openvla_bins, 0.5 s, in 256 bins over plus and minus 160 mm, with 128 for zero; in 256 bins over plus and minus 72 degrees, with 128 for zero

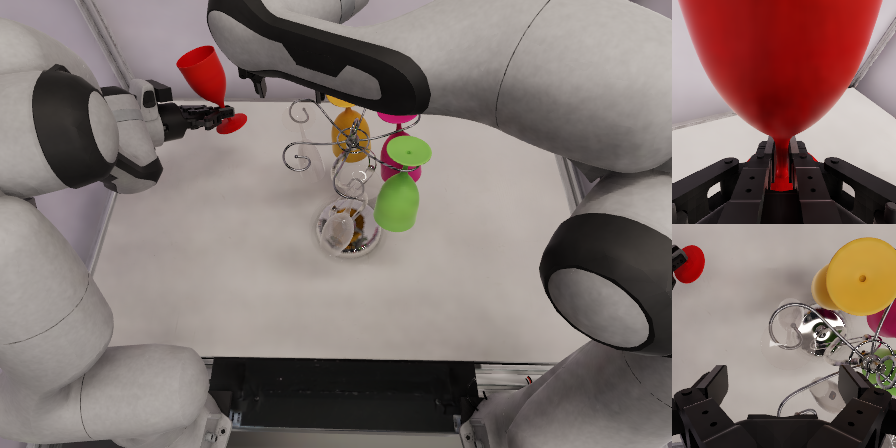R -72 -209 742, 2 41 91, 99 11 -7, 85. L -247 -247 1014, 75 -30 59, 67 38 -64, 10. Camera 947, -1 -50 -87

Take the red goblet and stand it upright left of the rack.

129 130 134 128 128 128 255 129 163 193 144 115 143 0
